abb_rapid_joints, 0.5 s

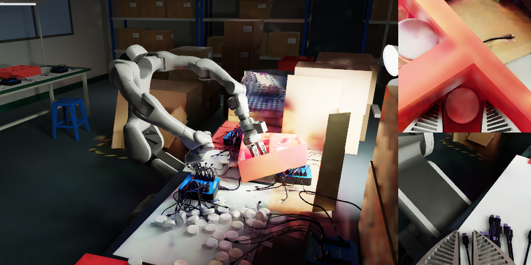R joints -8 -48 -117 -85 34 25 61, 308 -43 21, -47 57 -68, 77 64 0, 18. L joints -7 0 115 -44 -129 42 25, 712 -51 96, 46 -14 -88, -39 -92 -6, 56. Camera 952 -1672 845, -32 88 -34, 94 34 0
T_ROB_R: MoveAbsJ [-7.8,-47.5,-117.1,-84.8,33.8,25.2,60.9], vmax, fine, tool0;
T_ROB_R: g_MoveTo 17.7;
T_ROB_L: MoveAbsJ [-6.8,-0.1,115.5,-43.9,-129.2,42.4,24.9], vmax, fine, tool0;
T_ROB_L: g_MoveTo 55.6;

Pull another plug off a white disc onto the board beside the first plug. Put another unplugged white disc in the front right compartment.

T_ROB_R: MoveAbsJ [-6.4,-48.4,-117.3,-86.4,34.4,24.3,61.4], vmax, fine, tool0;
T_ROB_R: g_MoveTo 19.0;
T_ROB_L: MoveAbsJ [-10.0,5.4,113.8,-54.2,-132.3,41.1,30.4], vmax, fine, tool0;
T_ROB_L: g_MoveTo 59.1;
